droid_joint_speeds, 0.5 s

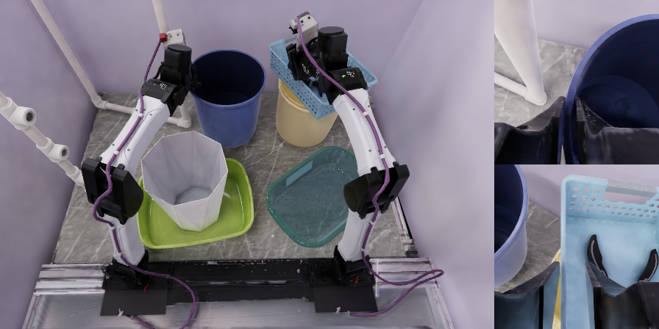R joints 15 110 124 -36 -7 -17, 523 -156 363, 86 36 -37, 46 -86 23, 28. L joints -20 109 112 -29 -21 -21, 529 160 299, 91 4 -42, 13 -98 18, 13. Camera -170 16 954, 51 -4 -86, -2 -100 3

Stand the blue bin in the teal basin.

[-0.08, -0.36, -0.29, 0.02, 0.16, 0.12, 0.69, 0.00, -0.02, 0.03, -0.03, 0.02, 0.00, 1.00]
